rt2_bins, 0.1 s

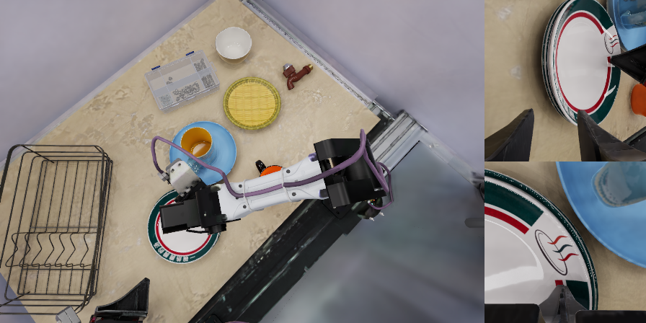R 264 37 41, 48 1 -88, -2 -100 -2, 0. L 208 269 106, 70 -52 -49, 0 -68 73, 36. Camera 139 -1 767, 18 -16 -97, -69 -72 -1

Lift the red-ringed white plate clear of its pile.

0 128 129 129 128 128 128 255 128 128 128 128 128 128 154
